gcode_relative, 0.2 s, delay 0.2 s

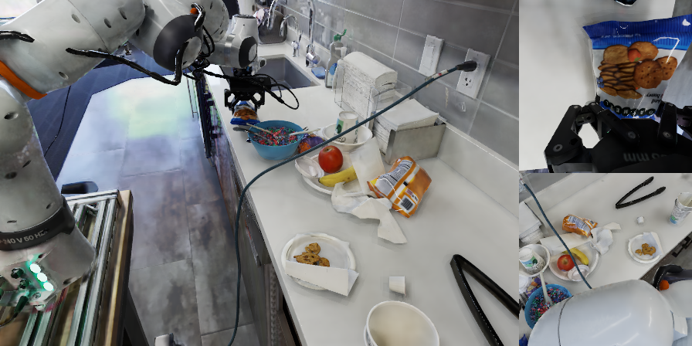R 491 609 35, -3 12 -99, -100 7 4, 80. Camera 299 -532 564, 17 81 -56, 97 -23 -3

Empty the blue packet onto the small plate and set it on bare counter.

G91 G1 X0.0 Y0.0 Z0.0 A0.3 B-0.2 C-0.1 S39.4
